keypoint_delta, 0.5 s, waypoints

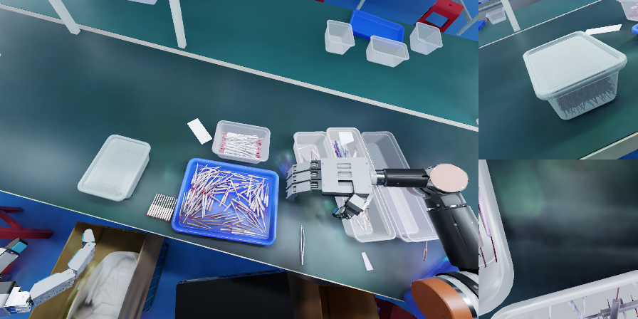R 325 582 132, 31 94 -11, 68 -31 -66, 109, tips -101 -44 147, -142 -172 142, -115 -191 139, -87 -209 136. L -413 525 8, -7 35 93, 100 -1 7, 107, tips -104 45 145, -136 173 142, -106 187 141, -75 199 139. Camera 631, 9 90 42, 100 -10 0

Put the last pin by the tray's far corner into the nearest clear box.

R502500495496502502504499498t501500500i501501500m500500500r500500500 L500500500505500500496501500t500501500i500500500m500499500r500500500
